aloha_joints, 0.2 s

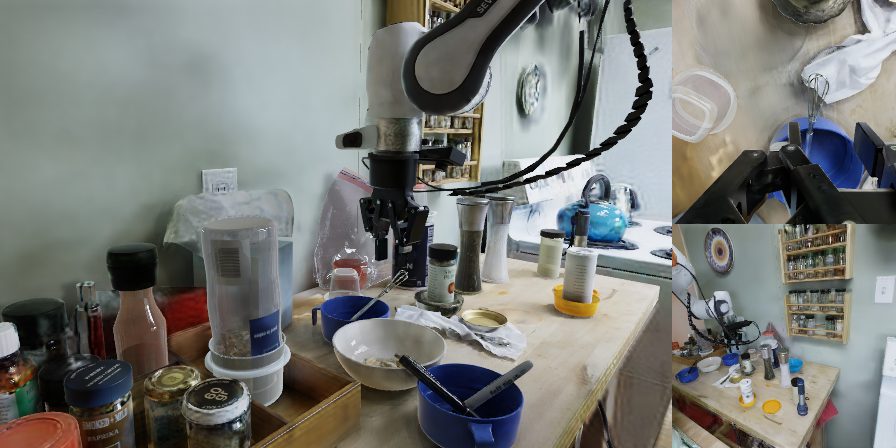R joints 15 10 3 -128 -2 138 -58, 513 167 118, 0 -1 -100, -97 23 0, 44. Camera 104 736 306, 67 -72 -19, -73 -68 1
[0.262, 0.169, 0.059, -2.237, -0.035, 2.412, -1.009, 0.50]

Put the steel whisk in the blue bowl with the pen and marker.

[0.261, 0.178, 0.063, -2.222, -0.020, 2.416, -1.019, 0.50]
